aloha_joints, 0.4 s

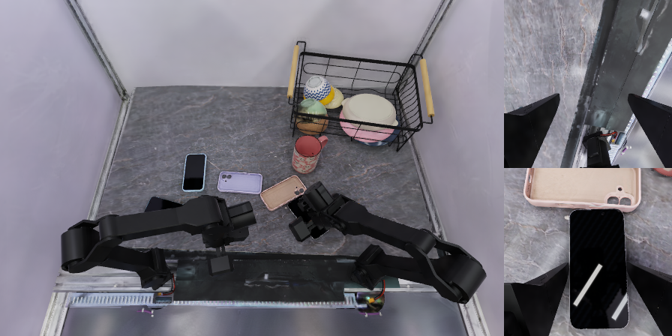R joints -20 65 23 -22 3 7, 180 -158 18, 35 24 -91, 56 -83 0, 68. L joints -20 75 54 -70 0 6, 63 118 106, -1 1 -100, -97 -22 0, 85. Camera -165 3 949, 49 2 -87, 1 -100 -2
[-0.351, 1.305, 0.950, -1.226, 0.003, 0.100, 0.99, -0.346, 1.143, 0.397, -0.385, 0.056, 0.119, 0.79]

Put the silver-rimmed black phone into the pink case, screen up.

[-0.351, 1.305, 0.950, -1.226, 0.003, 0.100, 1.00, -0.341, 1.094, 0.467, -0.507, 0.060, 0.135, 0.70]
